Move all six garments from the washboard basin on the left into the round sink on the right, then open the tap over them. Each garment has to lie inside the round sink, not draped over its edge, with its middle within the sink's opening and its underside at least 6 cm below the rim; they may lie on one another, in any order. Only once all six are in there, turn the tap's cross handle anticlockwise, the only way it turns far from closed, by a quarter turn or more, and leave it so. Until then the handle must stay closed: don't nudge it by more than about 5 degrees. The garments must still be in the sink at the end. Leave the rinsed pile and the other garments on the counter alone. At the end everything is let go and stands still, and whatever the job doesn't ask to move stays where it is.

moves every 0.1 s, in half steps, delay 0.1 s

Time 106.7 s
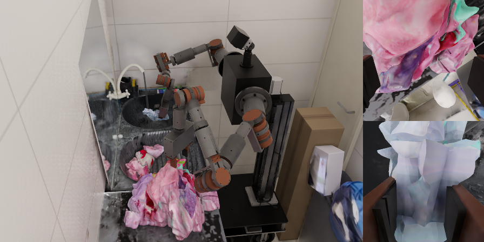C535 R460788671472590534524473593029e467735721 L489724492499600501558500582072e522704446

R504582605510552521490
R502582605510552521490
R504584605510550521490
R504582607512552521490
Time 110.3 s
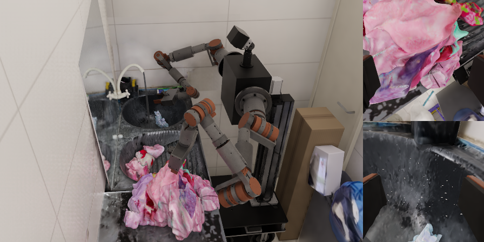C535 R450789726409529531530491595061e465733750 L488721483485594529543479588072e547706435

hold
hold
hold
hold
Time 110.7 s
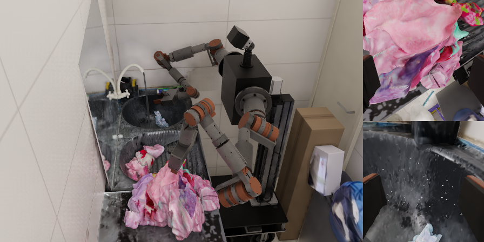C535 R450789726409529531530491595061e465733750 L488721483485594529542479588072e547706435

hold
R498498498502498502500e498498498
R490496495504492504500e495490491
R481492490507484507500e491476485
R473486485511478511500e488468479
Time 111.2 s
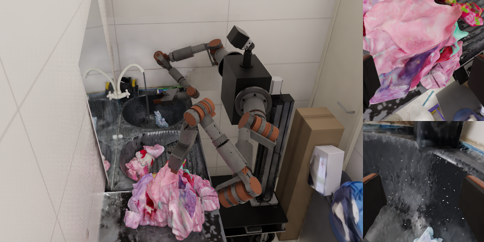C535 R448788725407525526524489596061e464730748 L487721483485594529542480588072e547706435

R465480483513472515500e487458471
R458474482514466517500e485448466
R452466479518464518500e485440464
R448458479522464518500e488434461
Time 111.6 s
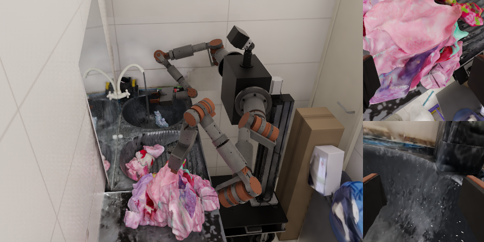C535 R439783721401512505502479598061e461720742 L487721483485594529542480588072e547706435

R446454481524462520500e490432457
R445448483526462521500e494430457
R449446485526466519500e498432460
R453446488525470516500e502436462
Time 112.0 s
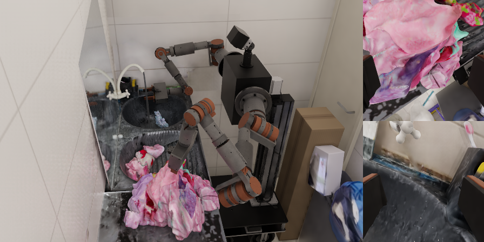C535 R427772717403499478480460589061e460706733 L487721483485594529542480588072e547706435

R457448490523474514500e503442466
R465454493519480512500e505452472
R474464494515484509500e506464478
R486478497510490505500e503480488
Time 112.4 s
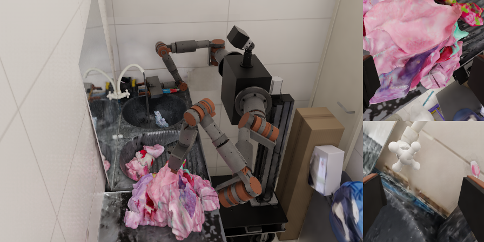C535 R419763715408495462470445578061e461696727 L487721483485594529542480588072e547706435

R494492499e500492496
hold
hold
hold
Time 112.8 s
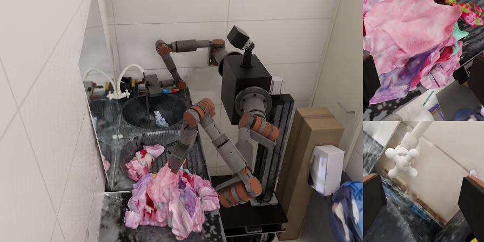C535 R419762715408496460469444577061e461694726 L487721483485594529542480588072e548704435

hold
L500500498500498498500e502496500
L501496494500492496500e510484497
L499494488499482494500e522466496
L498490484495472491500e530448497
L496486482493466491500e532430501
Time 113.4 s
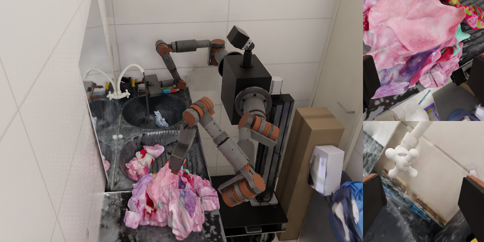C535 R419762715408496460469444577061e461694726 L487719480485596525527480594072e552695436

L492482483491462491500e531414509
L483482488487460489500e522396520
L474478500485458489500e509384533
L463478513483458490500e491378549
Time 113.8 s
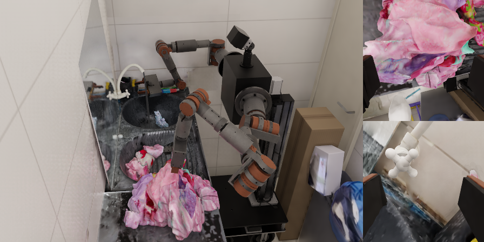C535 R419762715408496460469444577061e461694726 L483715479486598514498486599072e554677440

L451484530481462492500e472376566
L439494550480464494500e450382584
L431510572480470496500e428394600
L429530594480476496500e411410614
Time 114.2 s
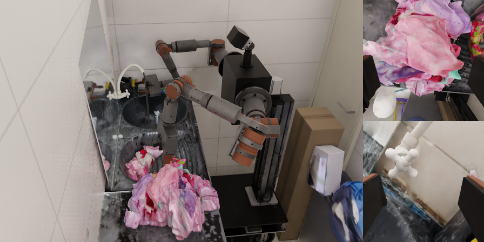C535 R419762715408496460469444577061e461694726 L469713490487599497471499596072e544654457

L429552614482480494500e395430629
L435576631485486493500e387456636
L450594642487490493500e386480642
L468612650491494491500e392504639
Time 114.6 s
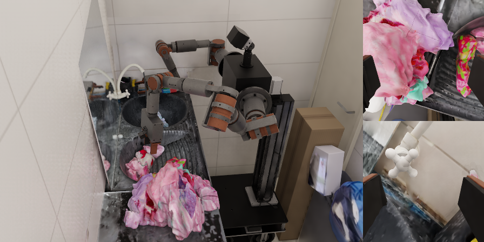C535 R419762715408496460469444577061e461694726 L455728519492599486458510590072e523643484

L488624650495496489500e399524633
L507626643497498490500e414538624
L522620631499500490500e429546612
L531608613501500490500e443548595
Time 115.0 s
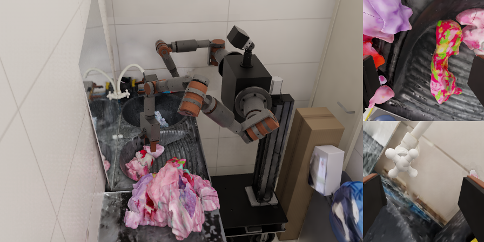C535 R419762715408496460469444577061e461694726 L456757553500599484457514589072e503649512

L536590590501500490500e458544578
L530566565501500492500e470534557
L519538536e485520533
L507514513e495508512
